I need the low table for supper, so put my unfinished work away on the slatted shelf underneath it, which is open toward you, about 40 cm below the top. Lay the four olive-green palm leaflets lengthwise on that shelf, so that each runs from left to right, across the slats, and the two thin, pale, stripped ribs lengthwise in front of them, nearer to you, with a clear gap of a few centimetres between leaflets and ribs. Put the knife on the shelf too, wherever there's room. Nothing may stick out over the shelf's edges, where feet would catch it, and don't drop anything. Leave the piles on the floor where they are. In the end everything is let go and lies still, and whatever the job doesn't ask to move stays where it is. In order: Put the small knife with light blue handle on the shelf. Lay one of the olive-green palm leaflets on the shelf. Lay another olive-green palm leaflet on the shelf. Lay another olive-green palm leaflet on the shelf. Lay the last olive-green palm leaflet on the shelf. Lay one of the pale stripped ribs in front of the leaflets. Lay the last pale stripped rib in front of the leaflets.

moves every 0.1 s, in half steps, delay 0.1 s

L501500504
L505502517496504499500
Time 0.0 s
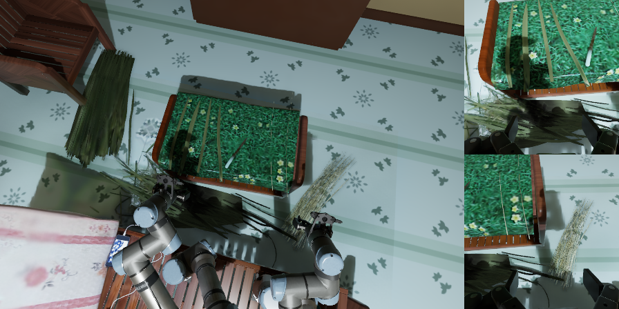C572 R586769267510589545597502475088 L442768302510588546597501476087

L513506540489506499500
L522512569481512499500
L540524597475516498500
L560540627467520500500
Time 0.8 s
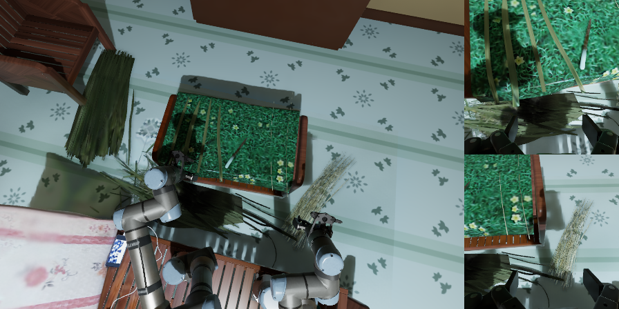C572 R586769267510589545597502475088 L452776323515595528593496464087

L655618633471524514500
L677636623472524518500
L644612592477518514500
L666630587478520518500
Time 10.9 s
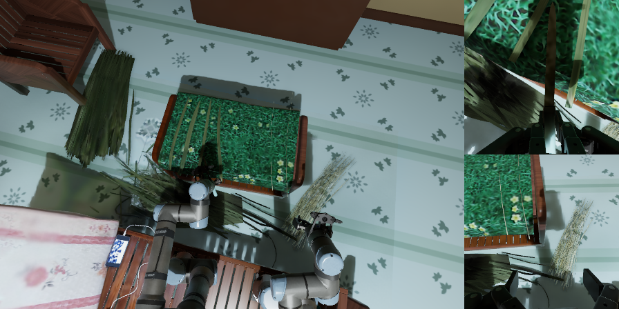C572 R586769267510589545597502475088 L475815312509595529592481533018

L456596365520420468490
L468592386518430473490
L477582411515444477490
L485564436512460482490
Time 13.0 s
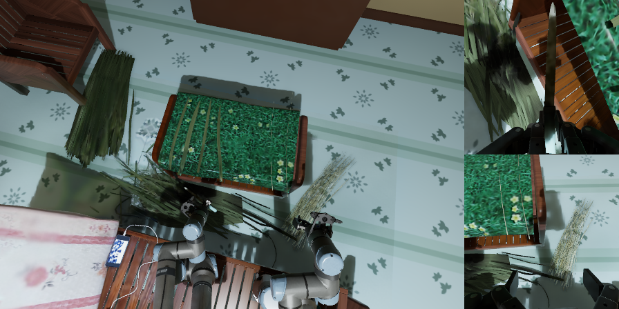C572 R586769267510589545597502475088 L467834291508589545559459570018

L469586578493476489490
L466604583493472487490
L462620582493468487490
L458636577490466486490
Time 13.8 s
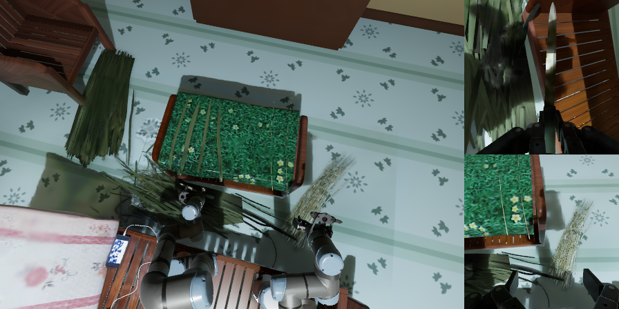C572 R586769267510589545597502475088 L458861309507591541536460584018

L464666512490464486490
L466660497490464486490
L471650485493466487490
L477636477493470487490
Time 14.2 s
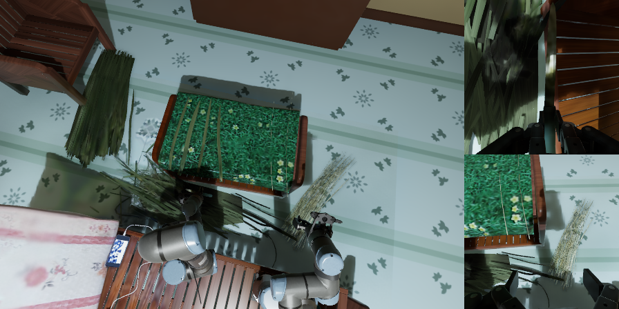C572 R586769267510589545597502475088 L454881312507592538520462590018

L482620472493472489490
L486600471494476491490
L491580473496480493490
L494556479497486495490
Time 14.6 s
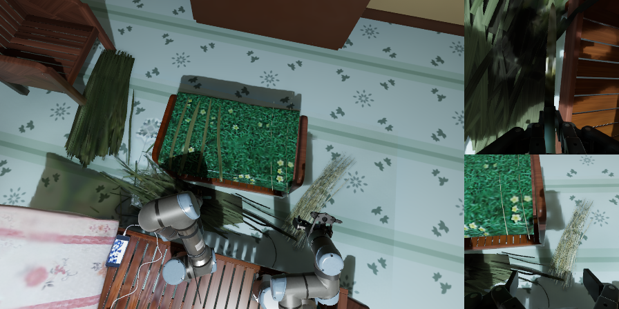C572 R586769267510589545597502475088 L451896309507593536507464593018

L496536486499492496490
L498520492
L499510496
L499504498
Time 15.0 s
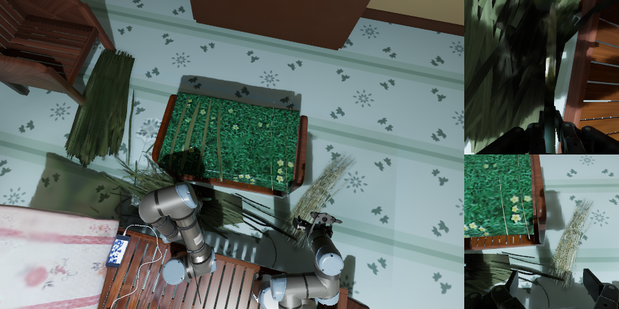C572 R586769267510589545597502475088 L451902307507593535503465594018

hold
hold
hold
hold
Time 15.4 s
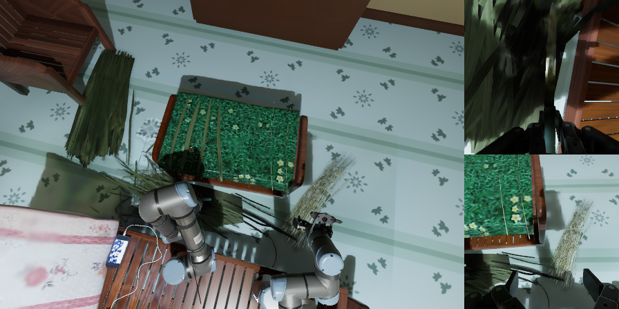C572 R586769267510589545597502475088 L451902306507593535502465594018

hold
L498504517
L493516560507502502490
L487534623515506502490
L482552691523508502490
L480568747532512502490
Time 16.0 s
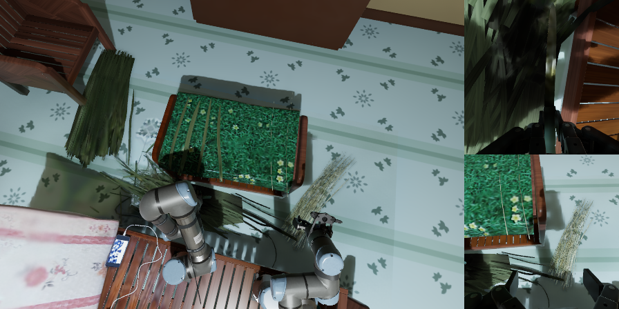C572 R586769267510589545597502475088 L450904313507592538503462593018

L487556708525510502490
L490560728530512503490
L496560735532514502490
L502560742533514502490
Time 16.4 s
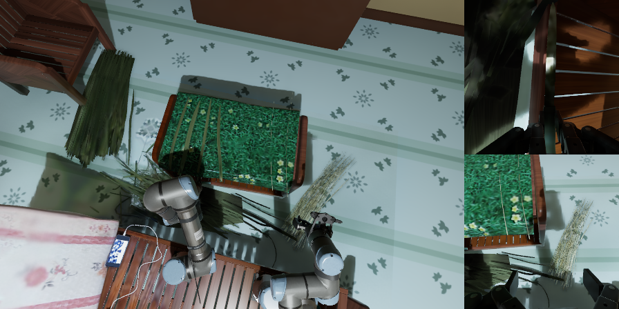C572 R586769267510589545597502475088 L448911340508587548507452587018

L506556726532514502490
L508544678525510502490
L507528620517508502490
L506516571510504499490
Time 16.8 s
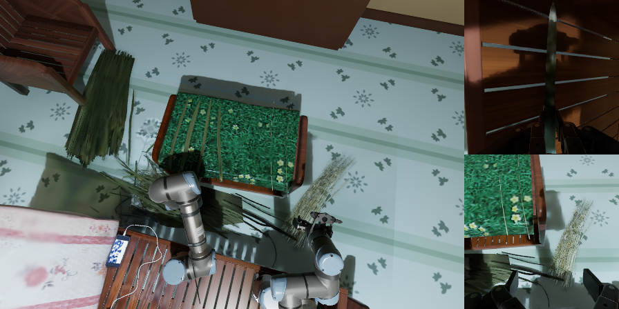C572 R586769267510589545597502475088 L448918366510581558512441580018

L503508536
L503504518
L502502508
L501502504
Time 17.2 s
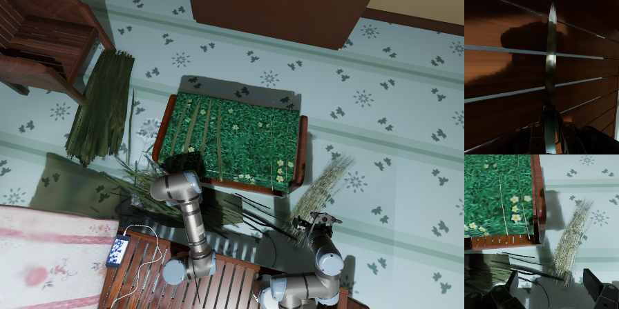C572 R586769267510589545597502475088 L448919372511579561513438578018

hold
hold
hold
hold
L499498498499500502514
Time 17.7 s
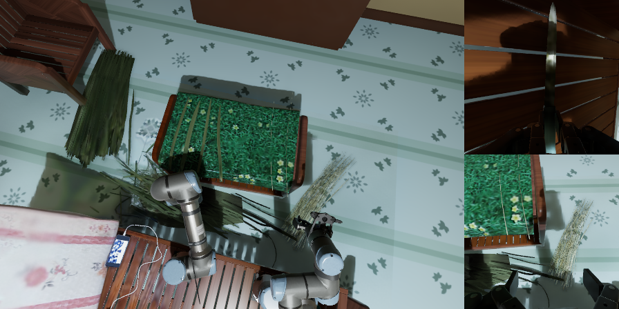C572 R586769267510589545597502475088 L448919373511579561513438578018

L499496498499500502512
L499492496501500502512
L499486496500500500512
L499486498500500500508
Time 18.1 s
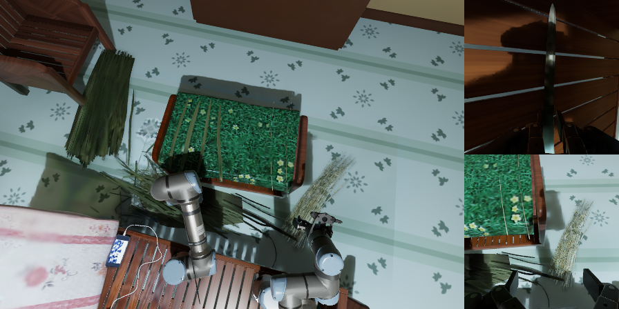C572 R586769267510589545597502475088 L449919372511579560513439578026

L499488498
L498492501
L498494501
L498496501
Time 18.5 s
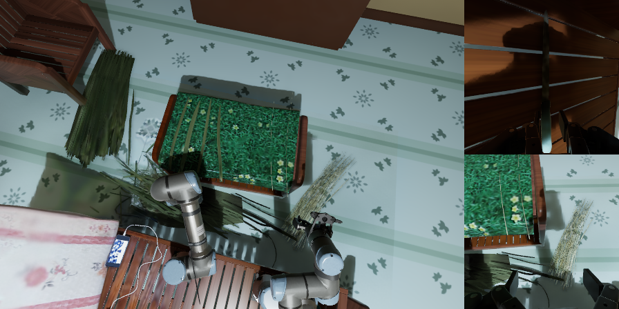C572 R586769267510589545597502475088 L449918372511579560513439578030

L498496501
L498496501
hold
hold
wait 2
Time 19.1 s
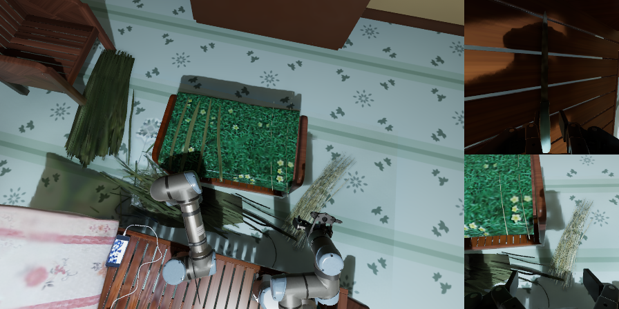C572 R586769267510589545597502475088 L448918372511579560513439578030

hold
L493498489
L476492455495500503500
L452480403487498506500
L432466342479498508500
L423452285471496508500
L425440240467496507500
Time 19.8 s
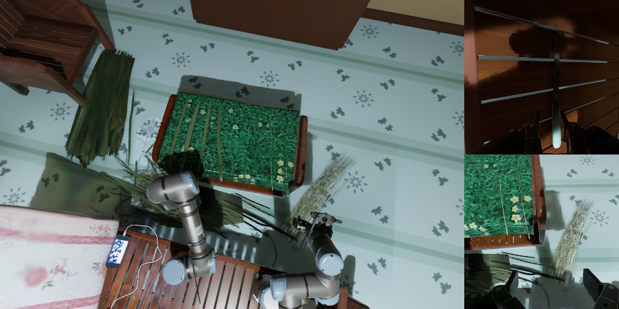C572 R586769267510589545597502475088 L443916362509582557514442581030

L446450289472498503500
L462444278471498501500
L478444284473498501500
L492444291475500498500
